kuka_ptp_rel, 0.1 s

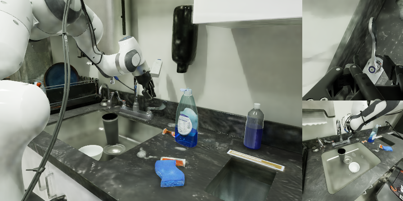R joints 38 41 -30 -91 9 152 -99, 789 143 122, 46 -12 -88, -85 -35 -39, 44. Camera -109 -453 407, 80 54 -27, 56 -83 0

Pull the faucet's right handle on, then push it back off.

PTP_REL {A1 -0.12, A2 -0.07, A3 0.14, A4 -0.01, A5 -0.17, A6 0.00, A7 0.12}
GRIP(43.9)
